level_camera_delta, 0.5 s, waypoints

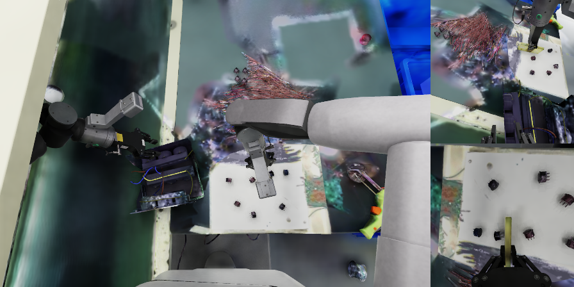R 141 801 179, 29 94 -18, -95 26 -15, 10. L -187 734 227, 64 77 2, 28 -20 -94, 37. Camera 848, -1 95 31, 100 1 0

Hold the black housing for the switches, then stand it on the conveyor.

R499506500500500500490 L506515500500500500499
